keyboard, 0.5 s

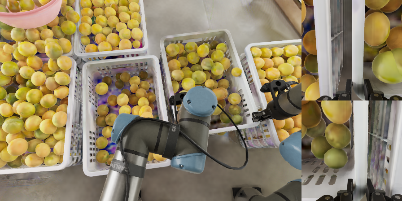R 452 685 129, 1 100 -10, 99 0 15, 21. L 123 677 79, 2 100 -10, 99 -1 16, 21. Camera 958, 1 96 29, 100 -1 0

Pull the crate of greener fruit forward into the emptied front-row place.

R> d3 r3 s19 L> d3 r2 s19 x1
